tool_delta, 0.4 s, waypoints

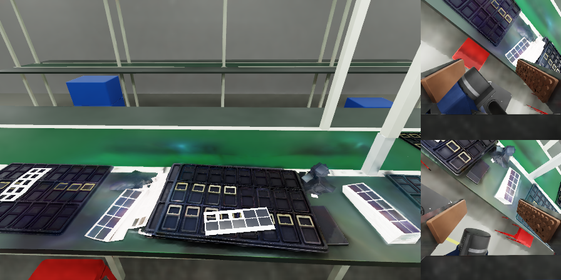R 509 346 237, 0 82 58, 80 -34 49, 75. L -524 355 234, 2 85 53, 81 -33 49, 75. Base. Head 0 30. Camera 603, 0 49 87, 100 1 0

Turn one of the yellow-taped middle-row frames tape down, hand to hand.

R500500500 L500500500500500500500 B520501500
